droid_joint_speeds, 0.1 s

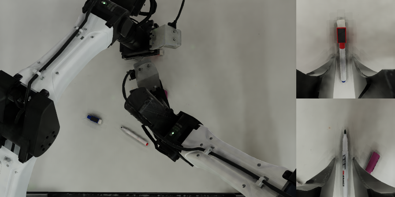R joints 51 106 54 -2 18 22, 290 -11 18, 61 26 -75, 40 -92 0, 25. L joints -31 143 121 -54 23 56, 431 11 18, 0 -46 -89, -100 -1 0, 25. Camera 163 -14 736, 18 0 -98, 1 -100 0

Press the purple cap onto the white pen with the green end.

[-0.01, -0.01, 0.01, -0.02, -0.02, 0.00, 0.74, 0.00, -0.04, 0.20, -0.23, 0.00, 0.00, 0.71]
